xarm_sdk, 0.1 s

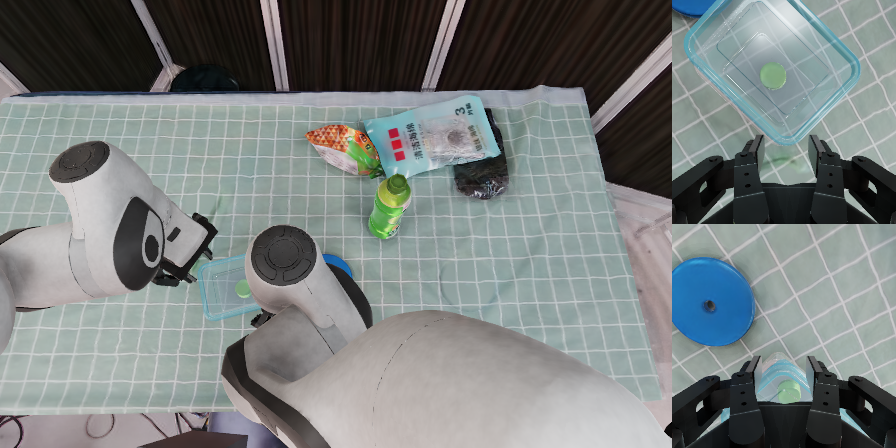R 334 89 92, 4 12 -99, -90 44 1, 41. L 383 247 96, -8 -14 -99, -90 43 2, 40. Camera 192 -10 842, 37 1 -93, 8 -100 2
right.set_servo_cartesian([334.5, 88.8, 92.5, 179.2, 7.6, -115.9])
right.set_gripper_position(406)
left.set_servo_cartesian([383.2, 247.1, 95.9, 179.1, -9.1, -115.4])
left.set_gripper_position(402)

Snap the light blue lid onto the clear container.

right.set_servo_cartesian([346.2, 99.8, 85.6, 179.5, 8.8, -115.9])
right.set_gripper_position(404)
left.set_servo_cartesian([389.3, 246.6, 85.4, 179.8, -8.9, -115.7])
left.set_gripper_position(401)
